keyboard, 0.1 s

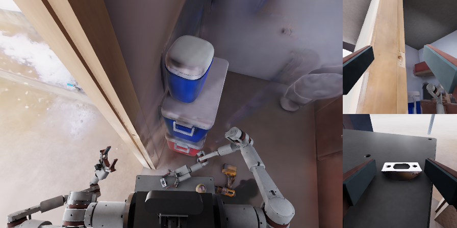R -70 1318 141, -89 28 -36, -38 1 93, 69. L -310 865 227, 54 -76 36, 55 0 -83, 69. Camera 1716, -2 89 46, 100 2 0

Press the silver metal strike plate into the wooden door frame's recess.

R> a1 x4
